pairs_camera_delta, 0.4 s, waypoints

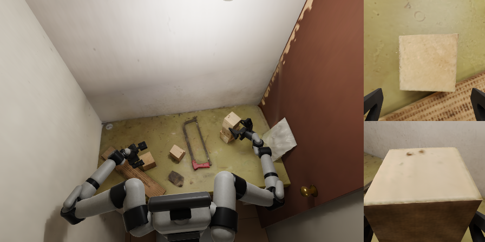R 331 25 1299, -63 -49 60, 76 -55 35, 89. L -254 223 1268, 39 33 86, 47 73 -49, 89. Camera 1304, -3 -55 -84

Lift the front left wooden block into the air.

R: position x=+10 y=+9 z=-8 rotation rx=-0.4 ry=-0.3 rz=+0.1 grip=+1 | L: position x=+7 y=+11 z=+19 rotation rx=-0.2 ry=+0.0 rz=+0.2 grip=+1
